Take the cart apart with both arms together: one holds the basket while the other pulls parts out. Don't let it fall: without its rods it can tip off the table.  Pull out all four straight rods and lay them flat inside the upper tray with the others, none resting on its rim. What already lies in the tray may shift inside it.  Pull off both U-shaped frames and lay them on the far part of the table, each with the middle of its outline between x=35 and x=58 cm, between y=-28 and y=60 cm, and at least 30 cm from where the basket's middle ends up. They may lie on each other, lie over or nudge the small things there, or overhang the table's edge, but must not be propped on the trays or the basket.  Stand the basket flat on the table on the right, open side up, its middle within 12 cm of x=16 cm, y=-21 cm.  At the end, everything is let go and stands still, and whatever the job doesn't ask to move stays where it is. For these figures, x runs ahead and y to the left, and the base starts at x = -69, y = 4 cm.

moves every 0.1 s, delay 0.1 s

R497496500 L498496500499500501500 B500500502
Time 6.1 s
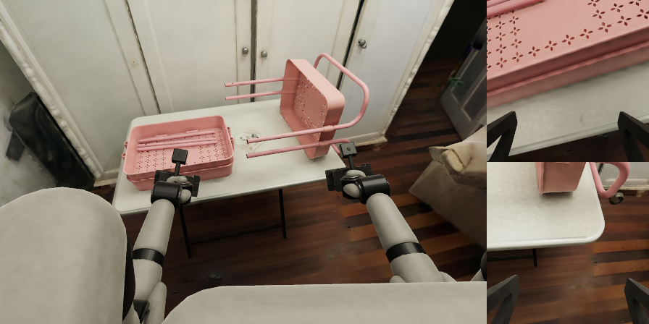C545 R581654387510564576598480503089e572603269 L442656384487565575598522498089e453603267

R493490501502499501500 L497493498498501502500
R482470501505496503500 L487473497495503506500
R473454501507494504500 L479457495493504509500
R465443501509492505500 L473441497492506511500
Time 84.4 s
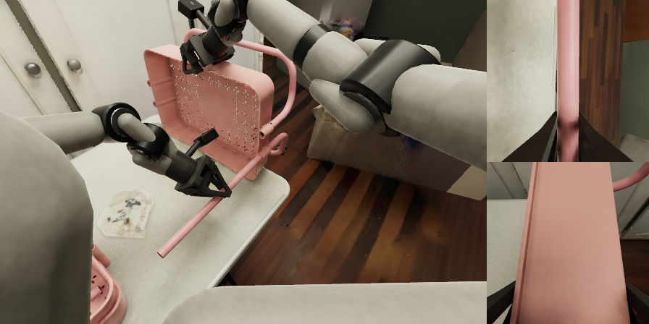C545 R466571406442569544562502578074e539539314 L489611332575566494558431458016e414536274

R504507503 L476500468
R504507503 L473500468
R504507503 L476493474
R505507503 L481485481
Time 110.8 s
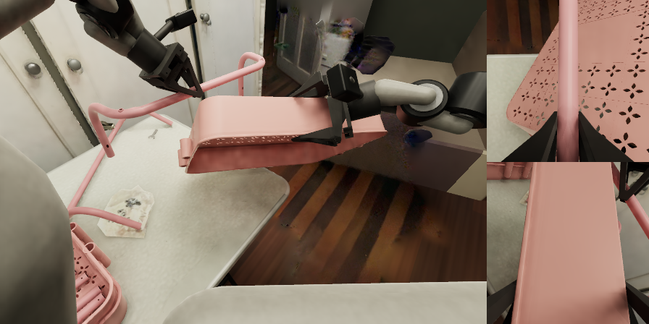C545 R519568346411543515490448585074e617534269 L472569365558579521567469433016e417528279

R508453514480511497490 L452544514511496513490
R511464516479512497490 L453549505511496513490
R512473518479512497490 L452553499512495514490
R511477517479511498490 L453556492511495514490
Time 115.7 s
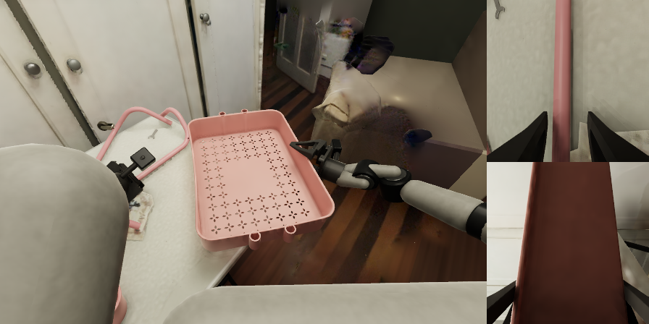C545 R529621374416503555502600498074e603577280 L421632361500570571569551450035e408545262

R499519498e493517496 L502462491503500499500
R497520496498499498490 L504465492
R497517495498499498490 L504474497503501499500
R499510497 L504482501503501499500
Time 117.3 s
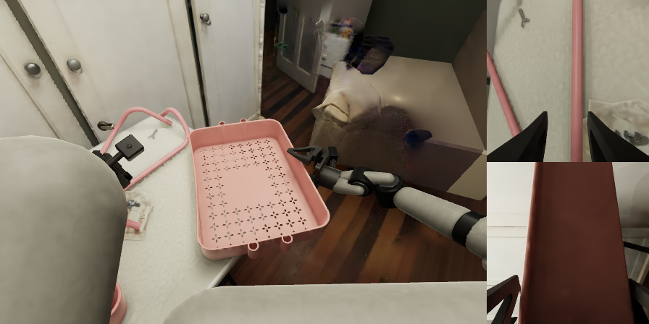C545 R528627374416505554504600497089e600582279 L421618355500569572569552450035e408530256

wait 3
R503501498
R505501496
R517499488
R528498480
R535499477
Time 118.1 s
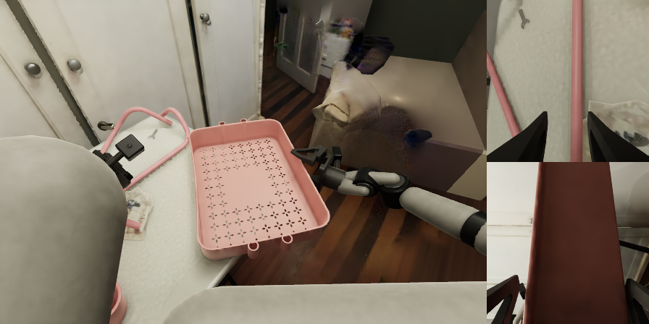C545 R531627372416506554506600498089e603580278 L422618356500569572570552450035e408530256

R536502476e520491477
R523499483e513497482
R511500488
R502501492
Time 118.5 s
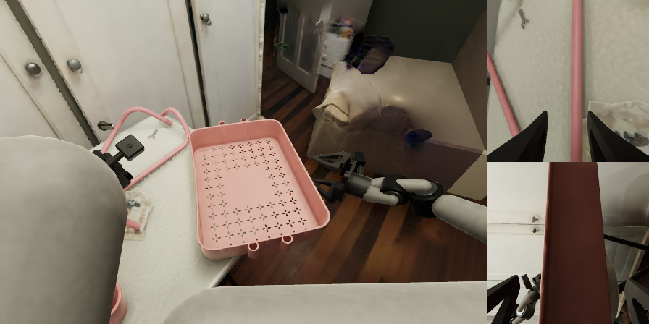C545 R544626365416507555507600498089e609576271 L422618356500569572569552450035e408530256

R499499496
R500499498
R499499498
R499499498
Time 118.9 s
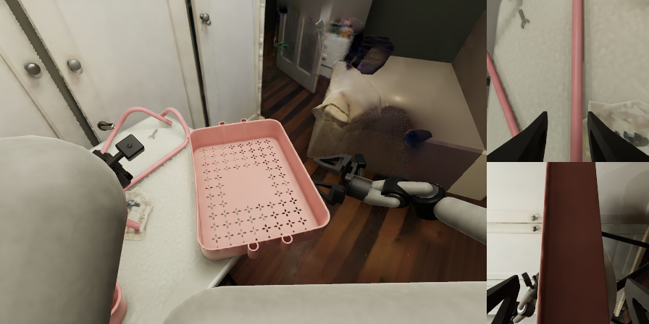C545 R544627364416507554507600498089e610576271 L422618356500569572569552450035e408530256

hold
hold
hold
hold
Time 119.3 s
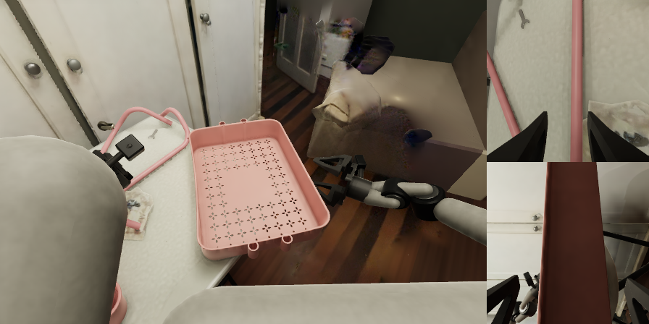C545 R543627364416506554505600497089e610576270 L422618356500569572569552450035e408530256

hold
hold
hold
hold
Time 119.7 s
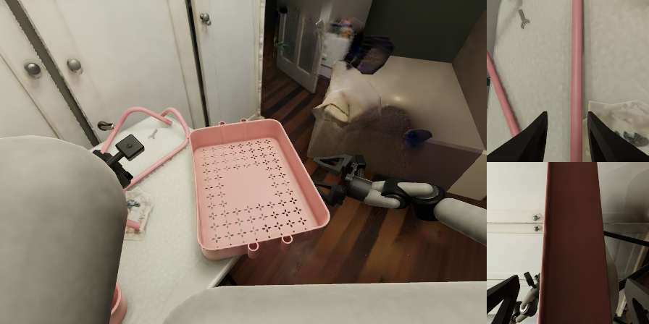C545 R543626364416506554505600497089e610576270 L422618356500569572569552450035e408530256

hold
hold
hold
hold
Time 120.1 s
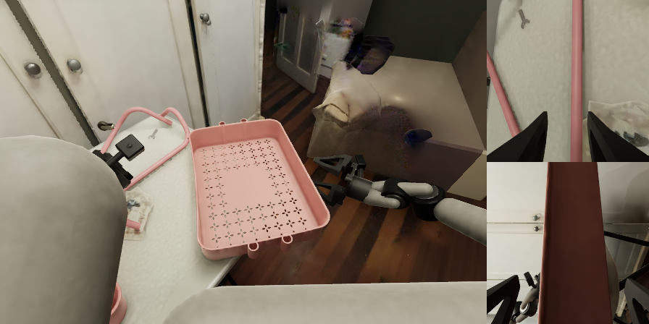C545 R543626364416506554505600497089e610576270 L422618356500569572569552450035e408530256

hold
hold
hold
hold
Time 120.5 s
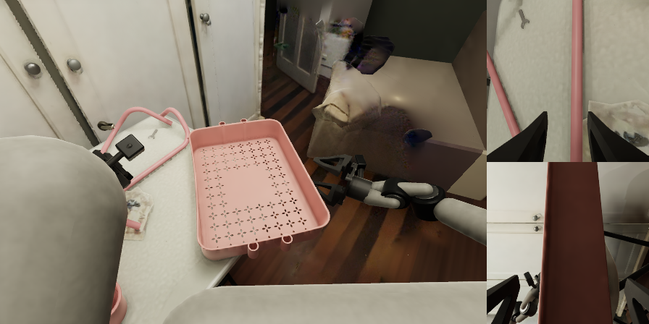C545 R543626364416506554505600497089e610576270 L422618356500569572569552450035e408530256

done
